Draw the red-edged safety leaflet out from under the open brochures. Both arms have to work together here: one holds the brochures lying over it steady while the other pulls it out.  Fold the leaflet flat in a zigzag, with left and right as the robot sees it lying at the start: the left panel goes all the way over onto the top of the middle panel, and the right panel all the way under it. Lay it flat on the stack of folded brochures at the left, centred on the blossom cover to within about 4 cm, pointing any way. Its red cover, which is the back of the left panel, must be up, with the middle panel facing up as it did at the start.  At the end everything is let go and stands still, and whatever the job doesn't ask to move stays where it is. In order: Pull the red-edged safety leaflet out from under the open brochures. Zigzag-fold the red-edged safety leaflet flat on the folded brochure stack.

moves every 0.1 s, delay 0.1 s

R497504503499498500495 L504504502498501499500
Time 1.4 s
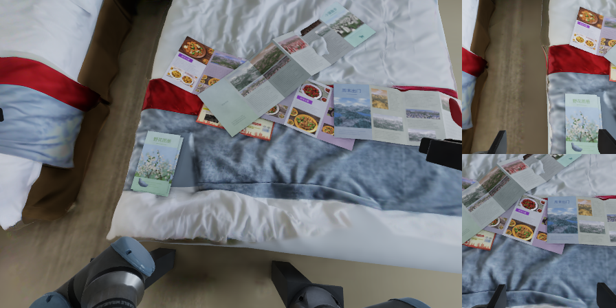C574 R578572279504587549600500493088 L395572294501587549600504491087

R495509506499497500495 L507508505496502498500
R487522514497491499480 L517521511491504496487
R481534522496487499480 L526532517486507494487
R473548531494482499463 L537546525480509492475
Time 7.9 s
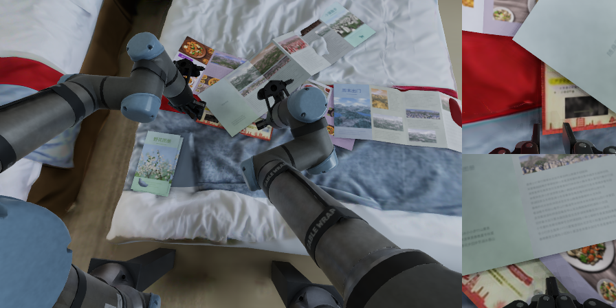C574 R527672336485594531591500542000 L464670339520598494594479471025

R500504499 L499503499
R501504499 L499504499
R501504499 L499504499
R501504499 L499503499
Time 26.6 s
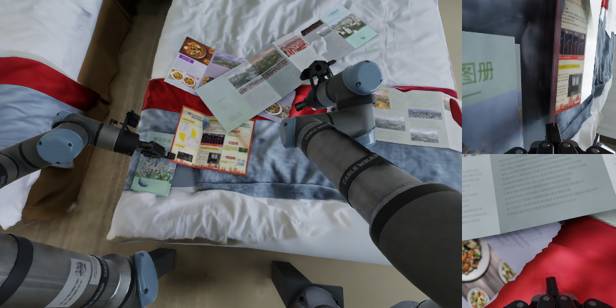C574 R560674353485594531591500542000 L447668301584551483551414494002

L496485461496500501499
L495484453496500500499
L495486448497500500499
L494487445
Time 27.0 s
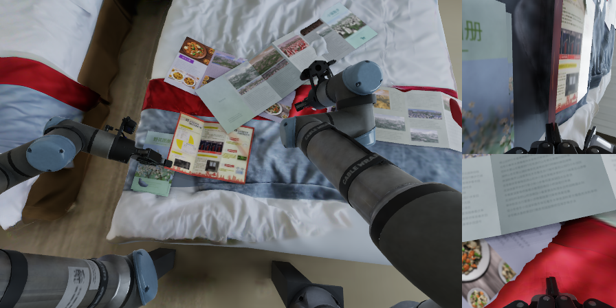C574 R560674353485594531591500542000 L446665292584552482552415496002

L495489449498500500499
L495491453
L496493463
L497495471
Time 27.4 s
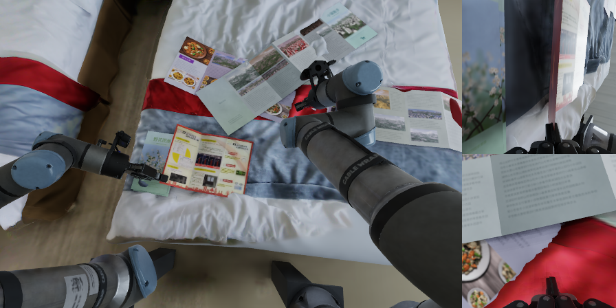C574 R560674353485594531591500542000 L444662280584551481552415498002

L498497482
L499498489
L500499495
L500499498
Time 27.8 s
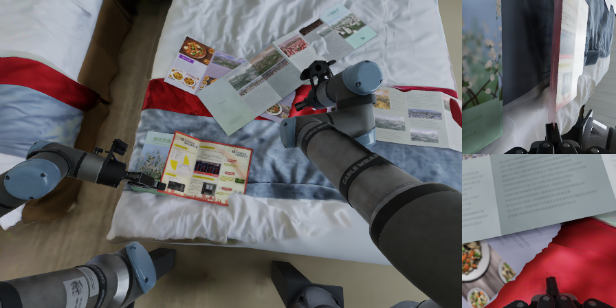C574 R560674353485594531591500542000 L444661274584551480552415498002

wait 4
R501496499 L499495500
R502491498 L497491500501500500499
R504477496 L493476501504500501499
R507463494 L488462501506500503499
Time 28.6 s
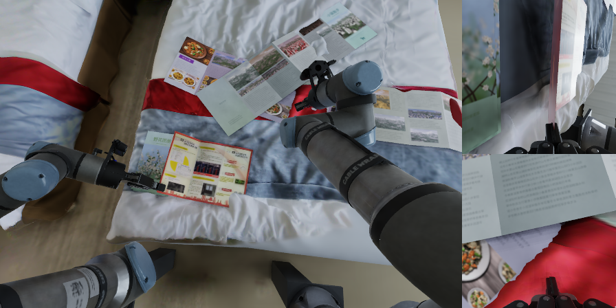C574 R560674352486594531591500542000 L444660274584551481552414498002

R510449492 L482445501508500506499
R513440489 L478431501509500509499
R515435485501501500514 L475418502509500512499
R517433481501503500500 L473408502508500515499
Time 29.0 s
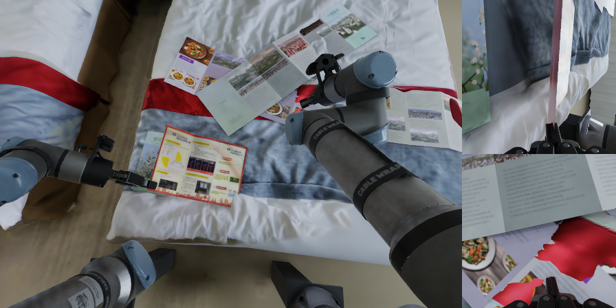C574 R562664350486594531591500542000 L440648274582556484555417493002

R517434475501506500512 L471400502507500521499
R518435471502508500512 L470394503506500525499
R519438465502511501517 L465399505506500533499
R519439461503513501510 L461406506506500538499
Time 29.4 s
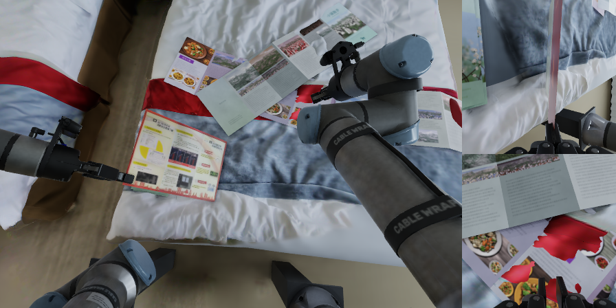C574 R566649345487594532592500538014 L433626275572568488567427488002

R520442457503515501525 L450425511508500547499
R520444453504517501526 L441442515509499553499
R520447448504520501539 L436463518509499552499
R521449444505522501532 L435479520509499550499
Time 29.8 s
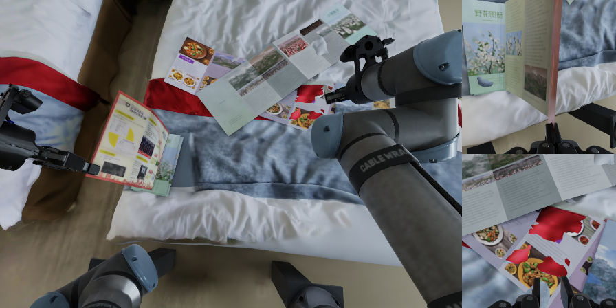C574 R571635335490593536596500527027 L421607277543590491589456484002

R520454443505523501540 L441491520508498542499
R519458442505524501534 L447499518507499535499
R517466447505522501539 L459503515506499526499
R515472452504520500528 L469506511504499519499
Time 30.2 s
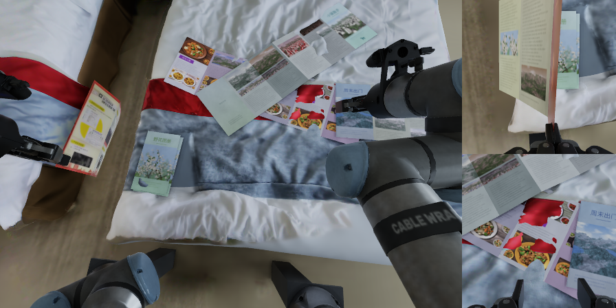C574 R576623322497591540600500509059 L407604282507600498598493483002

R512479462503516500525 L481505507503499512499
R509485471502512500516 L489503504502500507499
R506490481502508500510 L494502502501500503499
R503494488501505500500 L497501501
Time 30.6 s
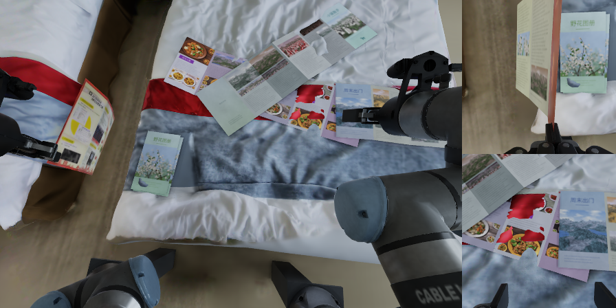C574 R579618312503590543600500494085 L401605284495600501598505483002

R502496493
R501497496
R500498498
R500498499
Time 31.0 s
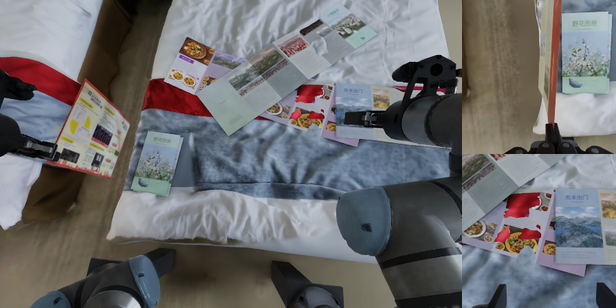C574 R579617310504590543600500491087 L401605284494600501598506483002

hold
hold
hold
hold
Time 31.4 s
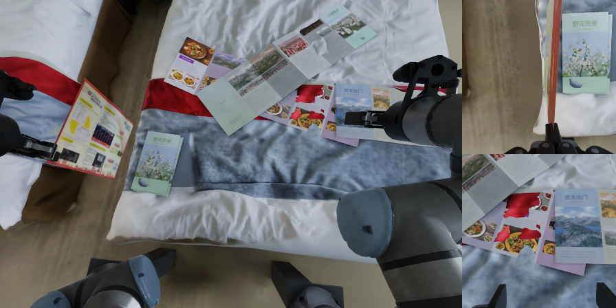C574 R579617310504590543600500491087 L401605284494600501598506483002

hold
L514504499501500508499
L527508499502499516499
L550514497504499528499
L569518495506499537499
L588522492508499544499
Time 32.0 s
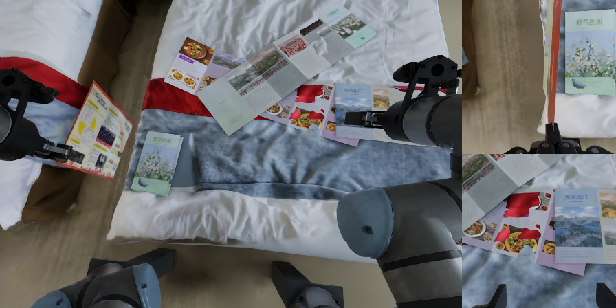C574 R579617310504590543600500491087 L406607283483598502597517484002

L603524490509500548499
L608526488510501546499
L609526487509502543499
L603527486509502535499
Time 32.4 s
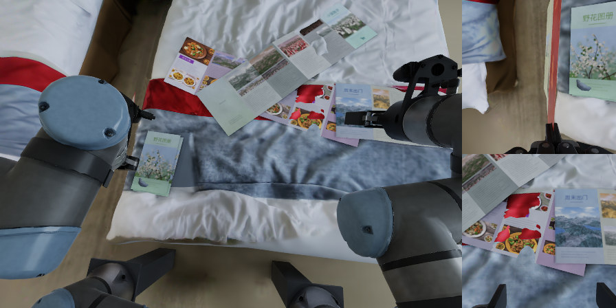C574 R579617310504590543600500491087 L428613281448585505584552486002

L597529486507502528499
L588532486505502518499
L580536487503501510499
L565542489501501500499
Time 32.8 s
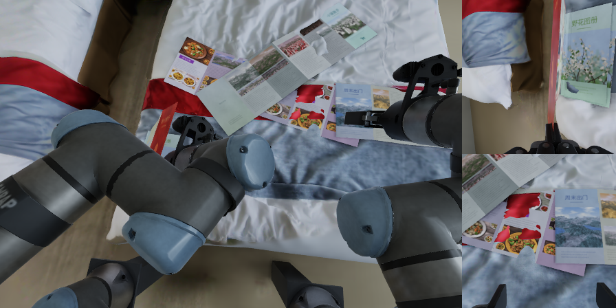C574 R579617310504590543600500491087 L452620278429569511569572489002

L553547491500500493499
L537551493498500483499
L525554496496500474499
L512551497495500466499
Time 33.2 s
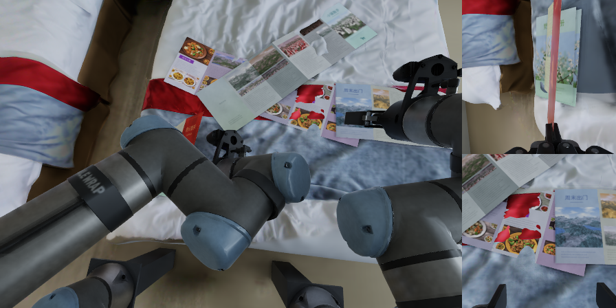C574 R579617310504590544600500491087 L465631276432572511571569489002

L502545499494500460499
L497530501496501469499
L495517501498501480499
L497507502499501489499
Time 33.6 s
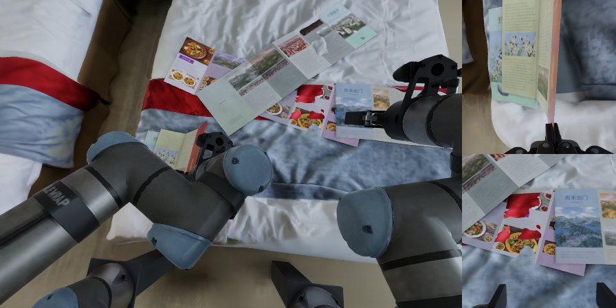C574 R579617310504590544600500491087 L467642275454589506588546486002

L498502501500501495499
hold
hold
hold
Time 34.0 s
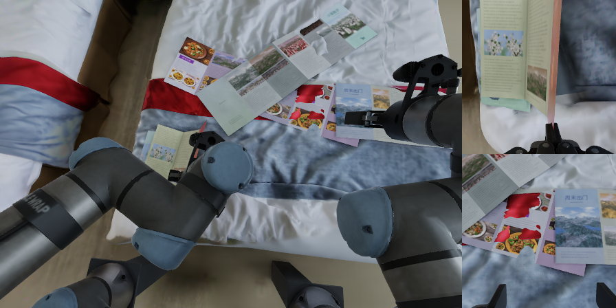C574 R579617310504590544600500491087 L466643275460592506590540485002

hold
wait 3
L491492501499500491499
L481483503497500482499
L466472505495500469499
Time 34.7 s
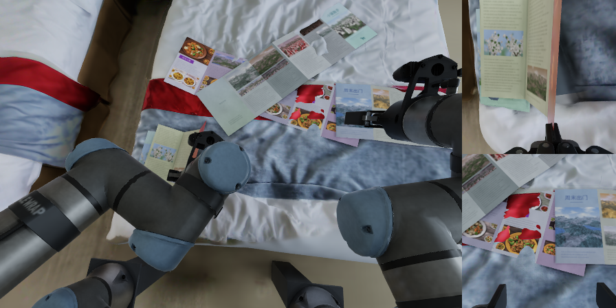C574 R579617310504590544600500491087 L465643275463593506591538485002

L453463507493500458499
L444463509493500452499
L438466510494500448499
L434475510494500448499
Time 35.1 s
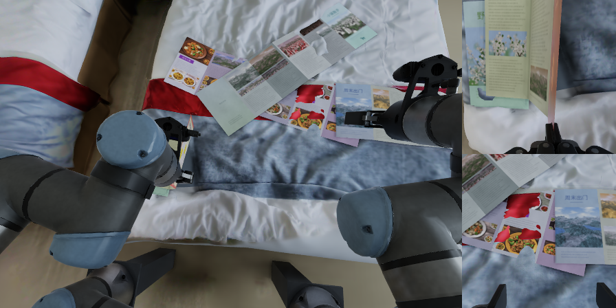C574 R579617310504590544600500491087 L455635277492600499598508484002

L432482511495499448499
L433491512495499449499
L434498512495498449499
L436506512495498450499
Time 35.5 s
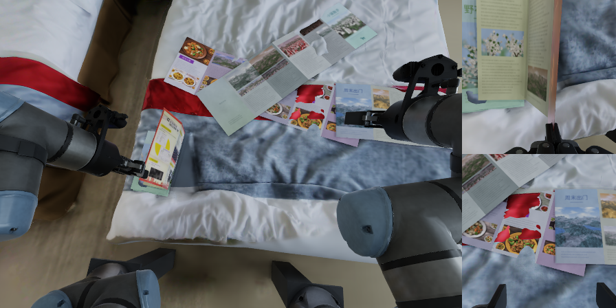C574 R579617310504590543600500491087 L439631279534594492592465485002

L437512512495498451499
L439518511495498452499
L442523510495498453499
L448526509495498456499
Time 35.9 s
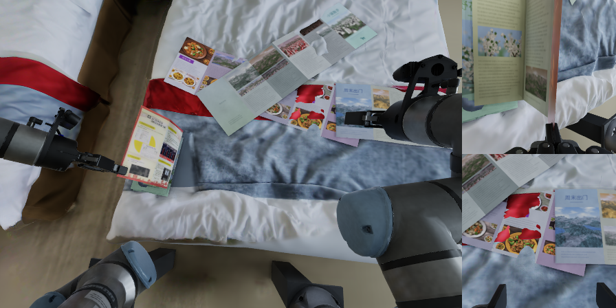C574 R579617310504590543600500491087 L424634282568572487571431489002

L453528508495498459499
L463526506496499467499
L472524504496499473499
L483516502498500483499
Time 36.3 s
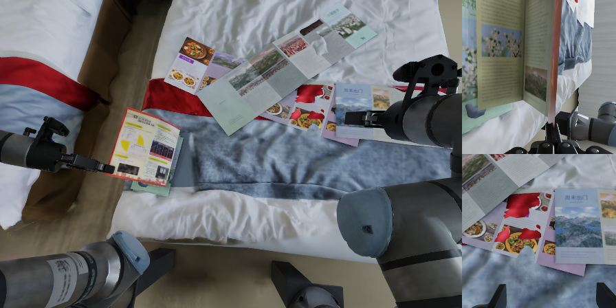C574 R579617310504590543600500491087 L413640284588545486544411493002

L492510501499500491499
L497505501499500496499
L500502500
hold
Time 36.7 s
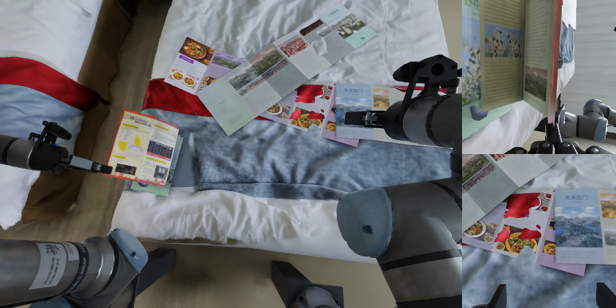C574 R579617310504590543600500491087 L410643284593535485535406494002

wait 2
L497507501500500501499
L494513501
L489520502501500505499
L485524502501500508499
L484518502502500517499
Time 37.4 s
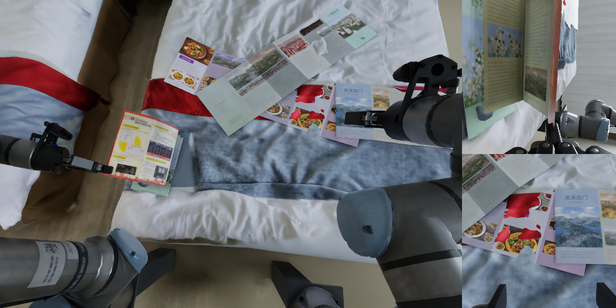C574 R579617310504590543600500491087 L409646285592536486536407494002

L485511502503500524499
L491500501506500538499
L498492500508500549499
L509485498510500562499
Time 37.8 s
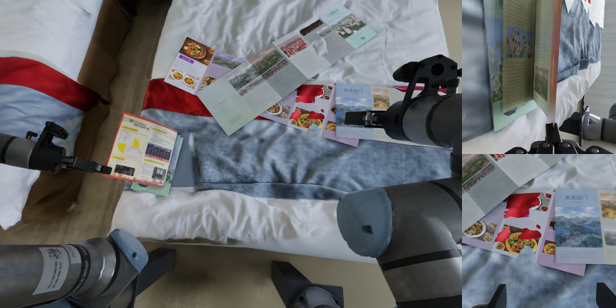C574 R579617310504590543600500491087 L405649285583553487553415492002

L517481497512500573499
L528487496513499579499
L535492496515499583499
L542504496517499584499
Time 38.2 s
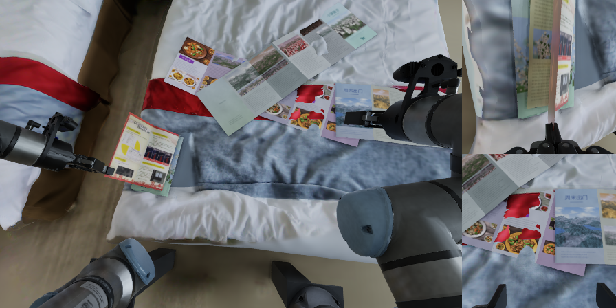C574 R579617310504590543600500491087 L409647284541591490590458485002

L546512496518500584499
L547521497519500580499
L547528498518501575499
L539530499516502563499
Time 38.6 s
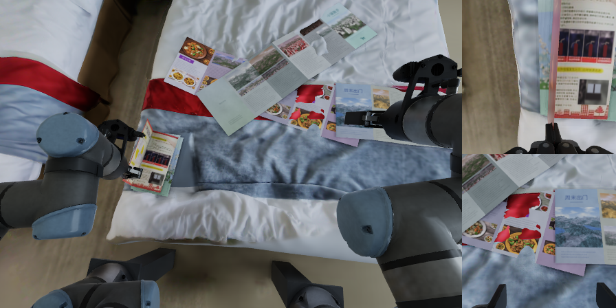C574 R579617310504590543600500491087 L419651282472596499595527484002

L532531500514503551499
L520522503510503532499
L510515502506502517499
L504508502503502507499
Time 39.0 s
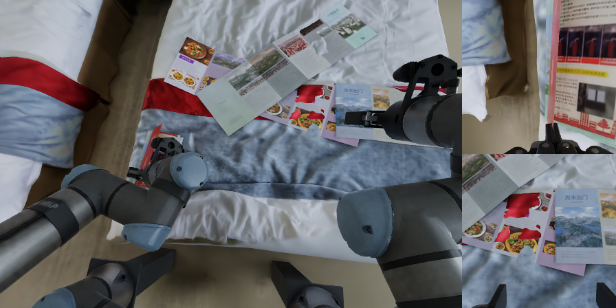C574 R579617310504590543600500491087 L427658281434574509573567488002

L501503502
hold
hold
hold
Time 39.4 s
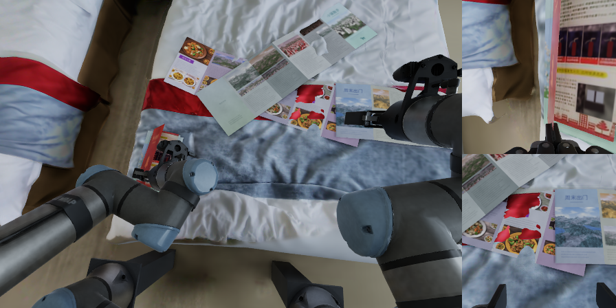C574 R579617310504590543600500491087 L427659281431572511571570489002

hold
L500502500500500500514
L501504500500500499505
L504507500500500496520
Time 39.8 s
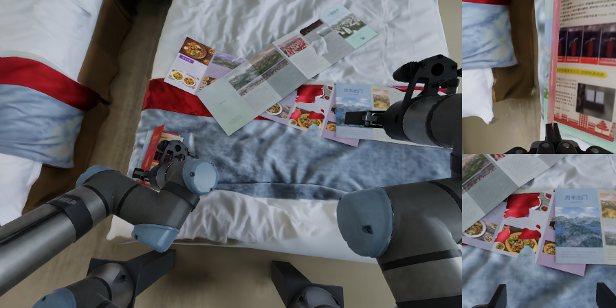C574 R579617310504590543600500491087 L427659282431572511571570488002

L507510500499500493520
L511513500498500487527
L514514500497500481532
L516512500496500475534
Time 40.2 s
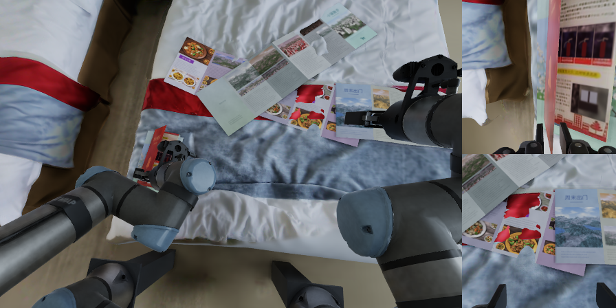C574 R579617310504590543600500491087 L429662282435575511574566488020

L518510501496500470531
L519508501495500466521
L519506502495500463515
L518506503495500462500
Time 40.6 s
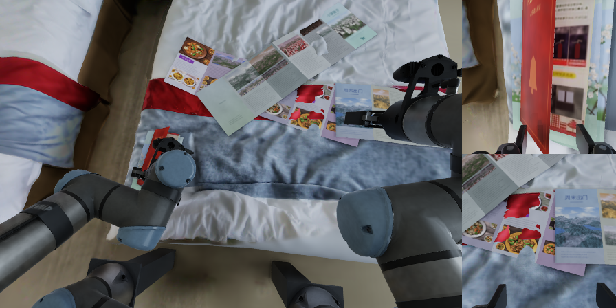C574 R579617310504590543600500491087 L432665281454589507587547486052

L517507503495500461500
L516509503495500463500
L514512503496500464500
L512514503496500470500
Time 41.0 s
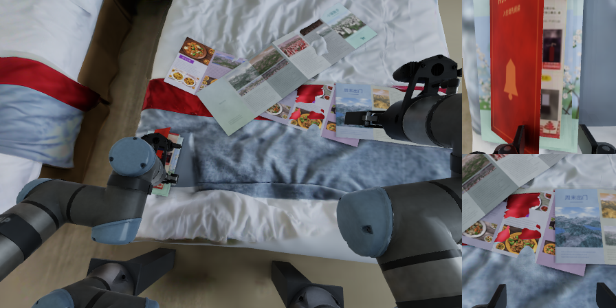C574 R579617310504590543600500491087 L436667282484599502597516484055

L510516503497499474500
L507516503498499482500
L505516502499499487500
L503515501499500492500
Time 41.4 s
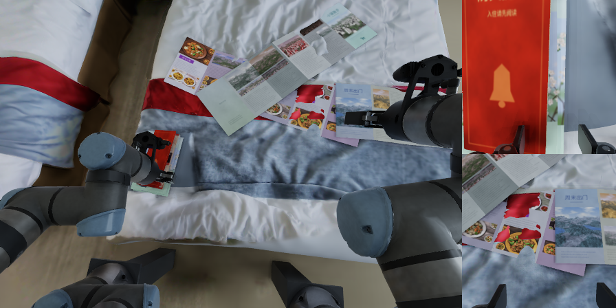C574 R579617310504590543600500491087 L439671282506600499599494484055

L502513501500500496500
L501509500
L501506500
L501504500
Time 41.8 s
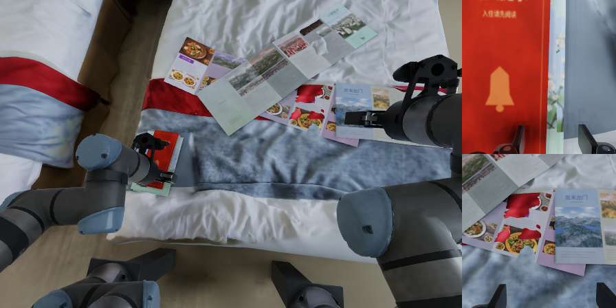C574 R579617310504590543600500491087 L439674282511599499598489484055

L501502500
hold
hold
L501501500
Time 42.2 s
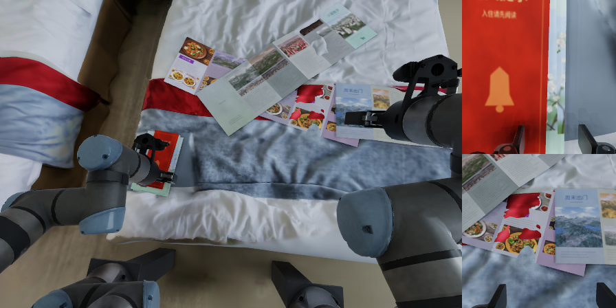C574 R579617310504590543600500491087 L439675282511599499598489484055

L500502500
L500503500
L500503500
L500503500
L500503500
L500500500
